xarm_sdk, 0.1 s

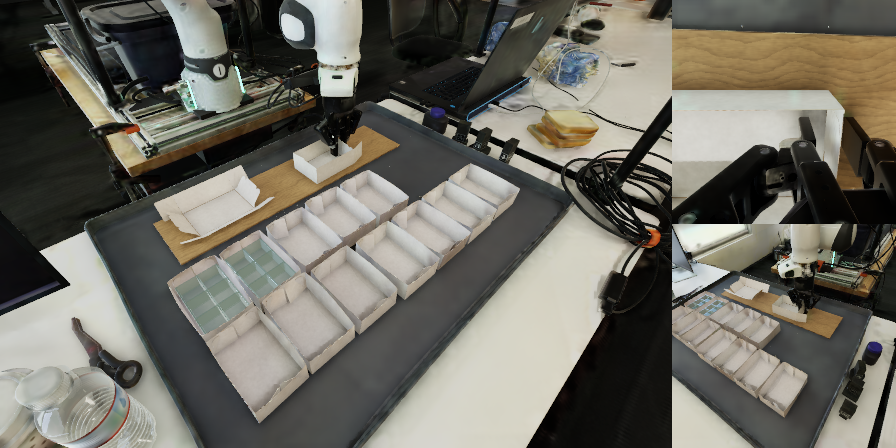R 396 115 11, -1 0 -100, -2 100 0, 26. Camera 919 -362 469, -52 47 -72, 66 75 1
arm.set_servo_cartesian([396.2, 114.8, 11.2, 179.9, -0.3, -178.7])
arm.set_gripper_position(246)

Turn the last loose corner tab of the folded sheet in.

arm.set_servo_cartesian([396.6, 115.1, 13.5, 179.8, -0.3, -178.5])
arm.set_gripper_position(250)
